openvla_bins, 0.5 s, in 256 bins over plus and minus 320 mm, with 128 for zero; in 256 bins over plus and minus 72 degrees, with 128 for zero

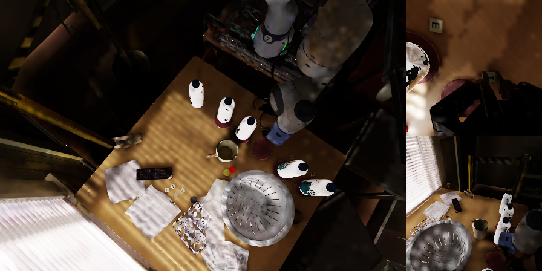R 321 5 1011, 0 24 97, 100 -8 1, 18. Camera 1009, -1 -23 -97

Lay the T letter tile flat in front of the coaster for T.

128 128 129 129 129 128 98
